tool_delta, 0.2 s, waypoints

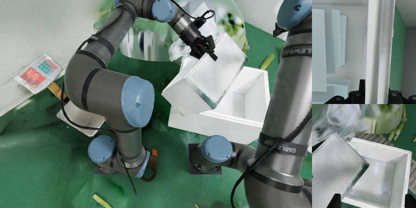R 440 378 482, 1 88 47, 100 -1 1, 88. L 249 550 535, 72 46 -52, 39 -89 -25, 24. Camera 1204, 0 87 49, 100 0 0

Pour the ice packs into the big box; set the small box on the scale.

R500500500 L513507511499500501476
